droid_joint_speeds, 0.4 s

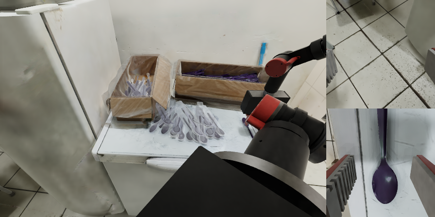R joints 100 54 -133 -125 -50 -46 43, 126 -663 52, 3 -3 -100, 77 64 0, 42. L joints -78 -88 106 -106 16 49 -19, 541 387 -181, 74 0 -68, -3 -100 -3, 70. Torso joints 581. Base. Head -48 40. Camera 82 -43 546, 53 -56 -64, -74 -68 -1

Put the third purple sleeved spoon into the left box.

[-0.08, -0.01, 0.28, 0.01, 0.04, -0.09, 0.01, 0.40, 0.00, 0.00, 0.00, 0.00, 0.00, 0.00, 0.00, 0.00, 0.000, 0.000, 0.000, -0.002, 0.00, 0.00]
